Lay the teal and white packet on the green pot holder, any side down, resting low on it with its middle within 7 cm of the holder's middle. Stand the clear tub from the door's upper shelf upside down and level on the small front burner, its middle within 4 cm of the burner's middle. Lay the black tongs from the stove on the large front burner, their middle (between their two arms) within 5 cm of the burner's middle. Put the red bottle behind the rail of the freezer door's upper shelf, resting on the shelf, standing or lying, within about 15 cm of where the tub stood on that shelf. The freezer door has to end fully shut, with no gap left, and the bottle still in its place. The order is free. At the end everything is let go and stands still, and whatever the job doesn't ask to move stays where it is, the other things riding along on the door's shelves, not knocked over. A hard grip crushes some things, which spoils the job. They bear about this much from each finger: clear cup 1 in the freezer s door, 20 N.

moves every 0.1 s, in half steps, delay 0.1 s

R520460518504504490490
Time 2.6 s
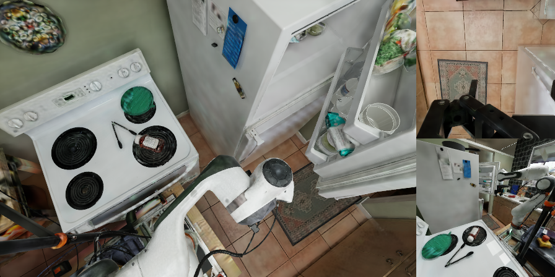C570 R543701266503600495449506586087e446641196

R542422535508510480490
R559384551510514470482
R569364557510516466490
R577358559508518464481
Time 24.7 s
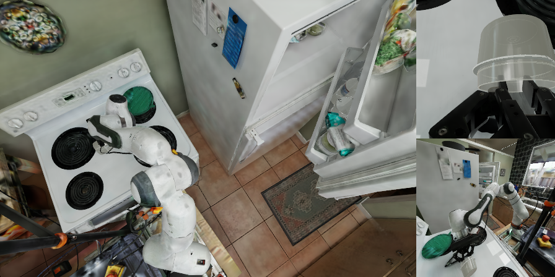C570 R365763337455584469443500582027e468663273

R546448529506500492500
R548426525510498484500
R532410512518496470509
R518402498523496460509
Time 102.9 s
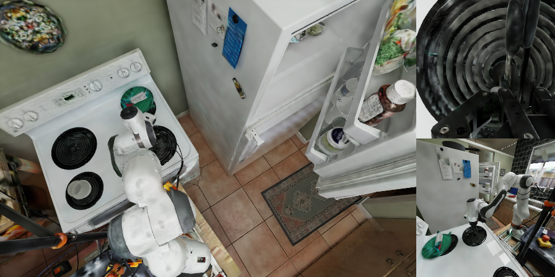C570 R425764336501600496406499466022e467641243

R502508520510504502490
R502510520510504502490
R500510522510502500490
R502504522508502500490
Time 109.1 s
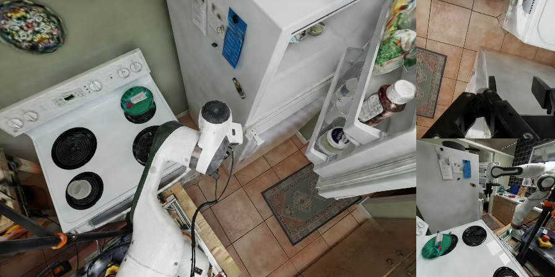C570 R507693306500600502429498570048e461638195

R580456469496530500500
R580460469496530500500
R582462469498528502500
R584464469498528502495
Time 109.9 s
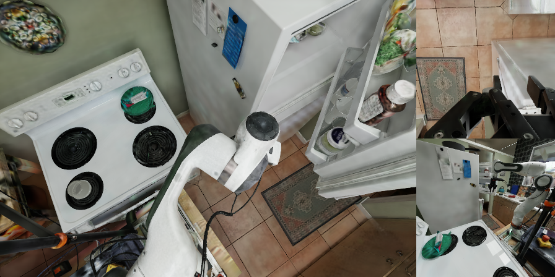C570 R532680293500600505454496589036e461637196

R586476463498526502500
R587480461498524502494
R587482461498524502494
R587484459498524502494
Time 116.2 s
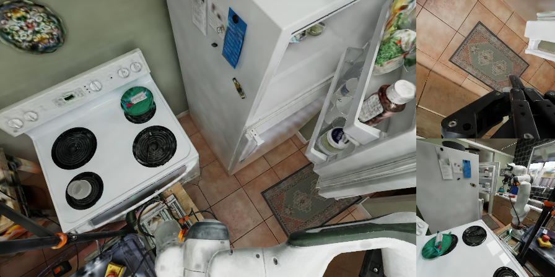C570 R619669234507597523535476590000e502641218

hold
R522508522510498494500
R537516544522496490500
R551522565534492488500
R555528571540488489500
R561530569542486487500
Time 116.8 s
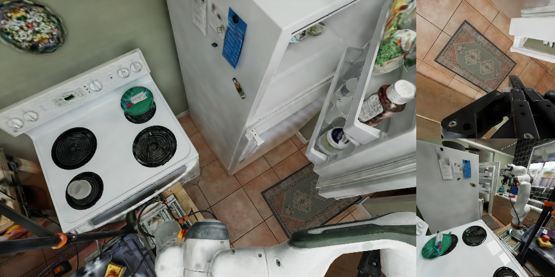C570 R624670241511594533533465588000e502641218

R565530567542486487500
R567530567540486485500
R567530569540486485500
R567530569540486485500
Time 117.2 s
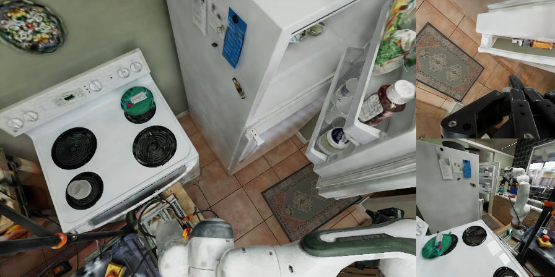C570 R633675254514582556525442578000e506642219

R565528571540486485500
R545524567534488484500
R525520562530490486500
R499512550520494490500
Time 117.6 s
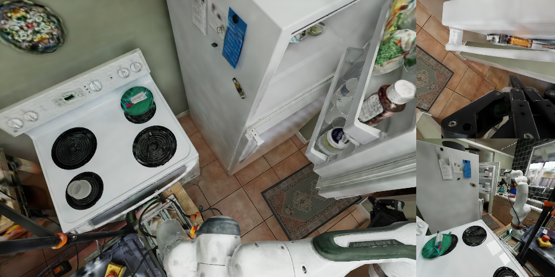C570 R639679264515569571518428566000e509644220

R480502536512496492500
R460496529506498492500
R444490529504500494500
R426492533502502494500
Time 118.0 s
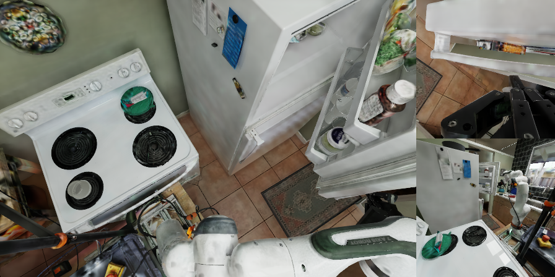C570 R637680270516565574517424563000e505643220

R414496533500504496500
R399500539500506498500
R393502543498508500500
R391504541498508500500
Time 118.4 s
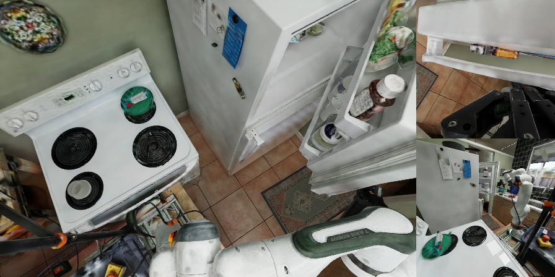C570 R627679276520564574517423562000e494638217

R393504539498510500500
R397506539498510500500
R402506537498510500500
R405506539498510500500
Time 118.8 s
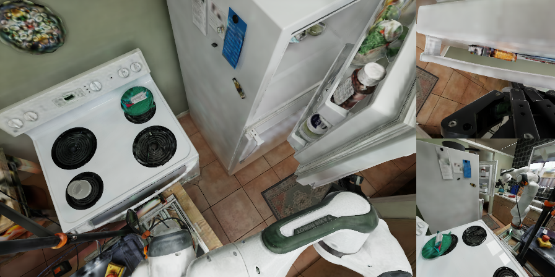C570 R615678283523564573520423561000e482636212

R409506539498512500500
R413506541498512500500
R415506541498512500500
R417506543498510500500
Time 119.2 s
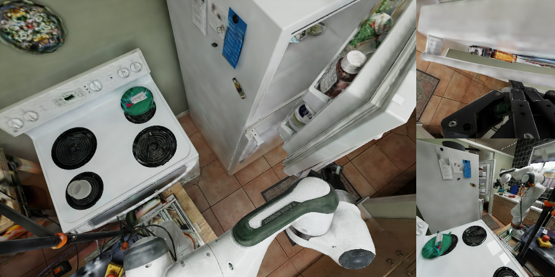C570 R601679292528564572523423559000e470635208

R419504545496510500500
R423504547496512500500
R425502549498512500500
R429502551498512500500
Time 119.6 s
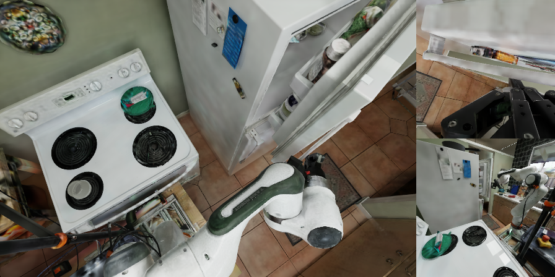C570 R589679301532564570526423558000e462636206

R431502551498510502500
R439502547498510502500
R445502545498510500500
R455500539498510500500
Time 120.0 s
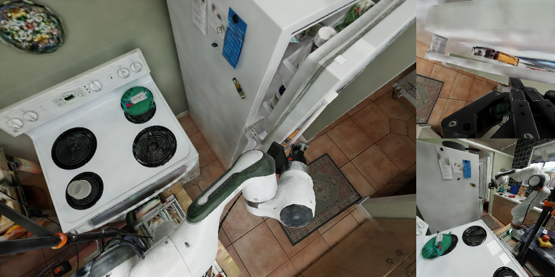C570 R580679309534564569529423557000e457637205

R462500538498510500500
R466500536498510500500
R468500536498510500500
R482500522498506500500
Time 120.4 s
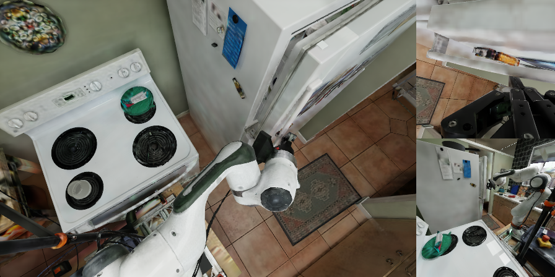C570 R571679318537564567532423556000e453638206

R484500520498506500500
R484500520
R482498524498506500500
R482498524
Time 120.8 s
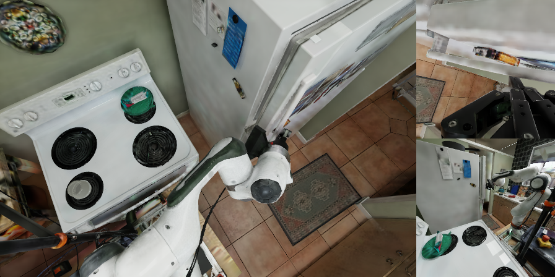C570 R570679319540564566533423555000e452638207

R476498530
R470498536
R465498540500498504500
R463498544
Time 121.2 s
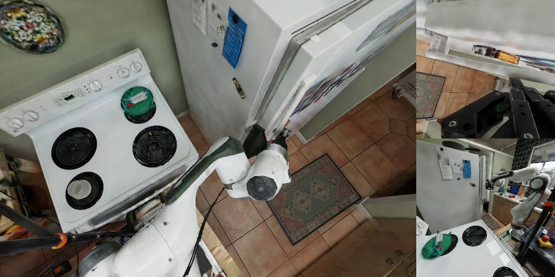C570 R570679319543564564534423554000e450638208

R459498547
R457498549
R459498547500496504500
R465498542500496504500
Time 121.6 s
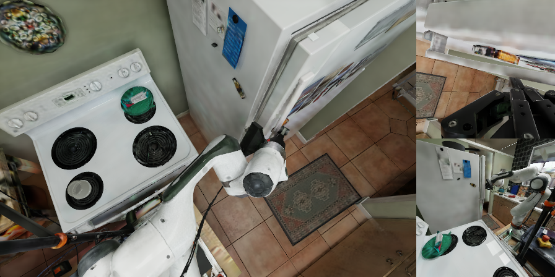C570 R568679322543564564534423554000e450638208

R474498532500496504500
R486496518
R500492506
R504492502
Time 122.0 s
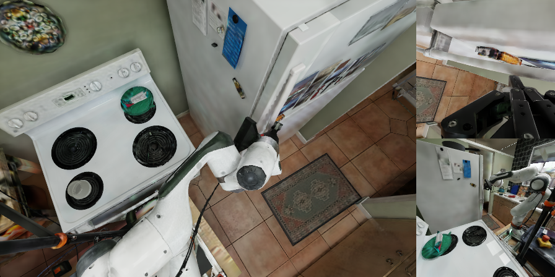C570 R564680326542564564534423554000e449639209

R506492502
R506492502
R504494502
R502498504
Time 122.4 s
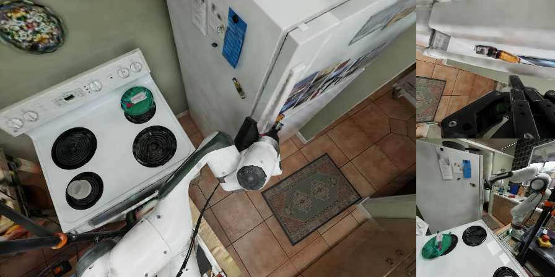C570 R564679326542564564534423554000e449638209

R500502504
R500502506
R502504504
R502502502
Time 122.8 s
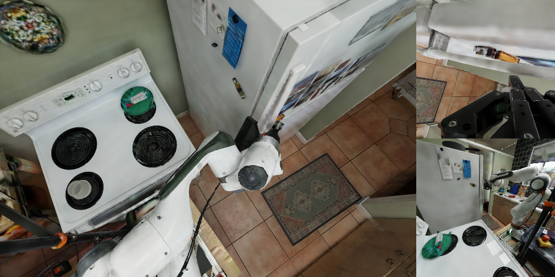C570 R564679326541564565535423554000e450638209

hold
hold
hold
hold
R500484482500500500522
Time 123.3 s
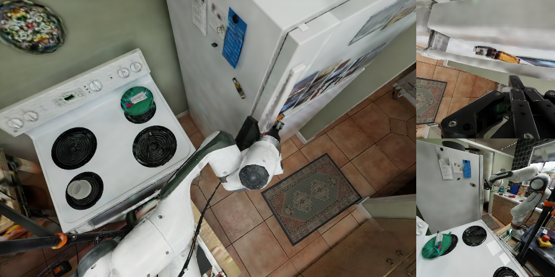C570 R565679326541564565535424554000e450638209

R502470462500500500522
R503456446500500500540
R499448436500500498532
R495446432498498498540
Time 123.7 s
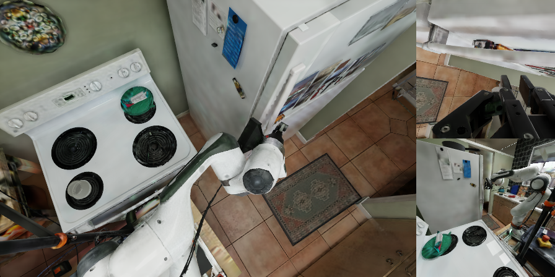C570 R566674321540565565536424553028e448639207

R495446432498498496538
R497448430498498496540
R499450430498498496540
R499466450498498496534
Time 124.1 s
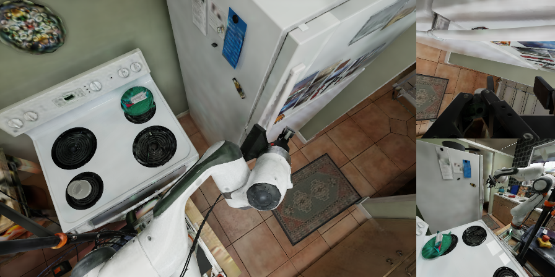C570 R566666312540565565537424553062e445640203

R498482468498498496526
R496496484496498496517
R498502492496498496509
R500502492496498496500
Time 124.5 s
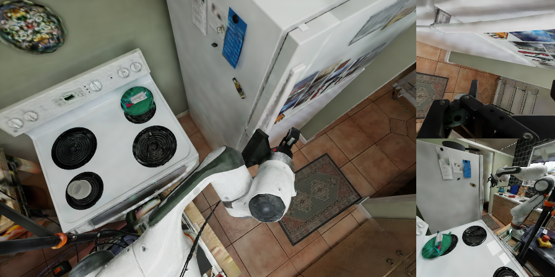C570 R566664309540564565537424553087e443641201

R500502494
R500502494
R498500496
R496500498
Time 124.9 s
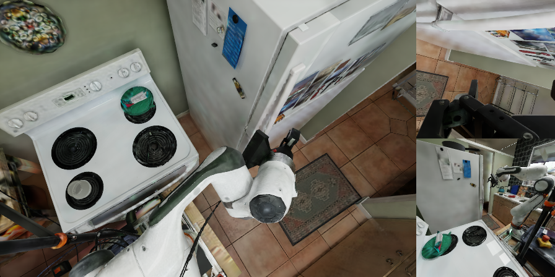C570 R566664308541565564535424555087e443641202

R496500500
hold
hold
hold
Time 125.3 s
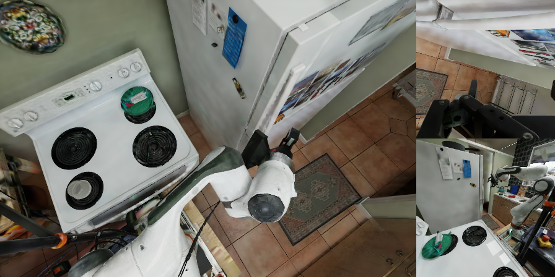C570 R566664308541565564535424555087e442642202

hold
hold
hold
hold
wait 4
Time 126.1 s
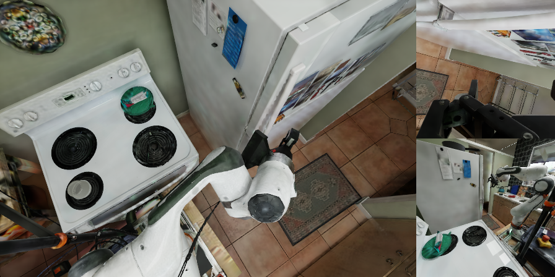C570 R566664308541565564535424555087e442642202

hold
hold
hold
hold
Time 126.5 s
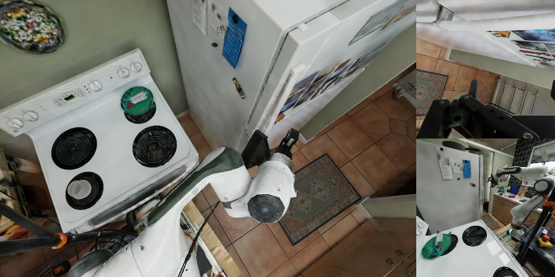C570 R566664308541565564535424555087e442642202

hold
hold
hold
hold
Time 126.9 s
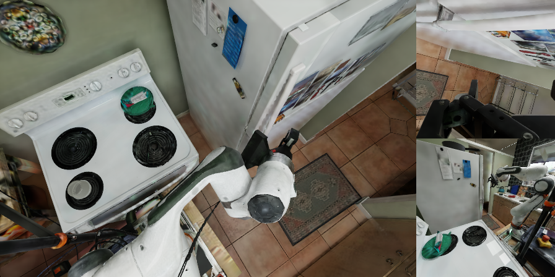C570 R566664308541565564535424555087e442642202

hold
hold
hold
hold
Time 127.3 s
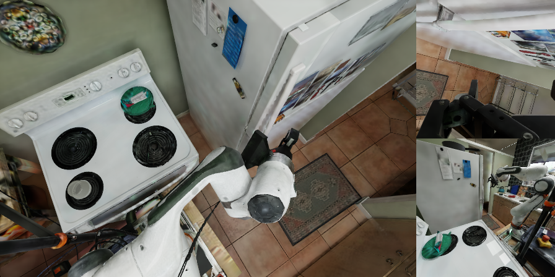C570 R566664308541565564535424555087e442642202

done
